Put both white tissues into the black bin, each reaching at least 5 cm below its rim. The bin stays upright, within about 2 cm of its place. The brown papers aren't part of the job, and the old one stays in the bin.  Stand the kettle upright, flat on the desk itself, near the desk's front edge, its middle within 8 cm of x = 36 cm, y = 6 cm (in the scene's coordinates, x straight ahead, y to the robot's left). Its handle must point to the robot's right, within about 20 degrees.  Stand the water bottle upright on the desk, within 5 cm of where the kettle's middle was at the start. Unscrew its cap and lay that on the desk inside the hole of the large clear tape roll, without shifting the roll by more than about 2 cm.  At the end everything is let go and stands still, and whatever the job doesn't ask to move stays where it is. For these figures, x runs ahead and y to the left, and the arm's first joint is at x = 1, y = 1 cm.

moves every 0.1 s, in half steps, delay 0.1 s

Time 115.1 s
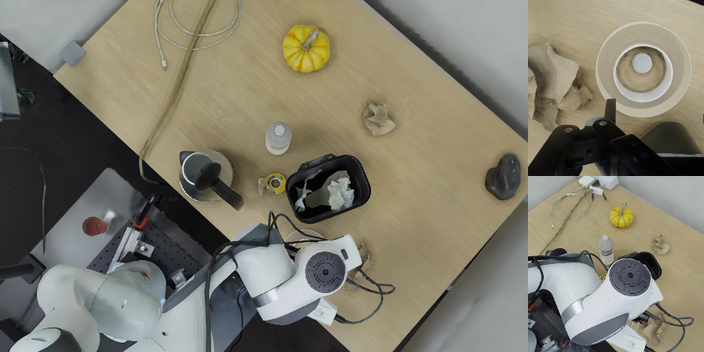C585 R524803229500600500409500541071e424688186

hold
hold
hold
hold
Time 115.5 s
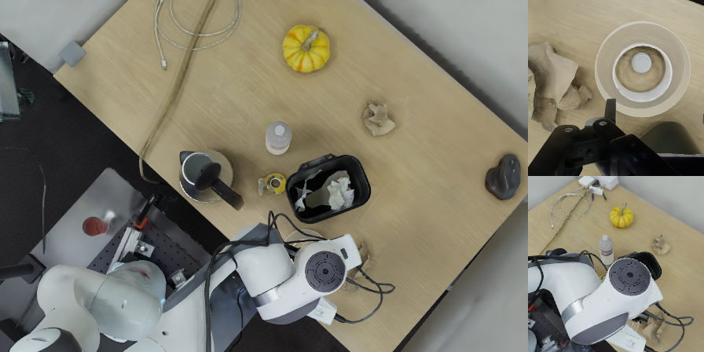C585 R524803229500600500409500541071e424688186

hold
hold
hold
hold
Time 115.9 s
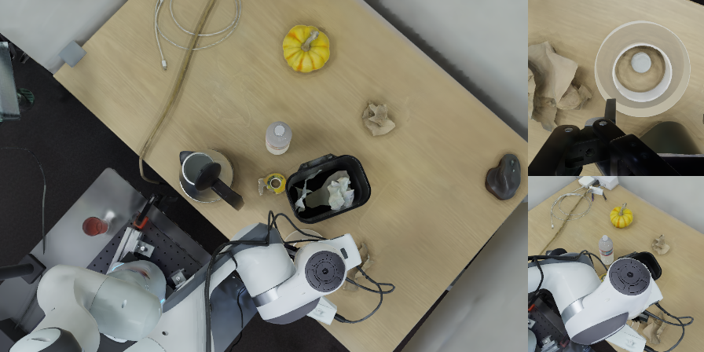C585 R524803229500600500409500541071e424688186

done
